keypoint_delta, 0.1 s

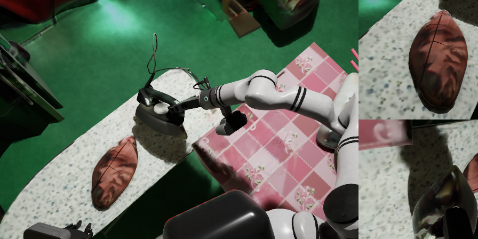R -13 854 332, -63 76 15, -68 -46 -57, 26. L -285 920 -24, 12 87 48, 97 0 -25, 26. Camera 1038, 0 95 32, 100 0 0

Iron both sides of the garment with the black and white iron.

R486494493477484484514508511 L500500500496500501504500499
